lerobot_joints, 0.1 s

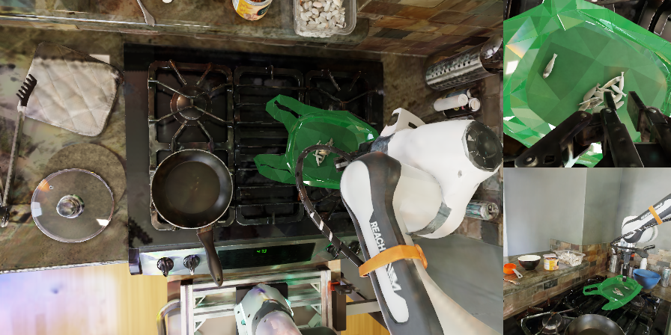R joints -26 -5 7 -133 0 127 -37, 462 -158 153, -3 0 -100, -29 96 1, 20. Camera 452 209 770, -1 -21 -98, 0 -98 21
{"j1.pos": -25.6, "j2.pos": -4.9, "j3.pos": 6.9, "j4.pos": -133.1, "j5.pos": 0.4, "j6.pos": 127.0, "j7.pos": -37.0, "grip.pos": 22}

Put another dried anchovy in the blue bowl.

{"j1.pos": -24.9, "j2.pos": -5.0, "j3.pos": 7.6, "j4.pos": -134.9, "j5.pos": 1.3, "j6.pos": 130.3, "j7.pos": -35.5, "grip.pos": 23}
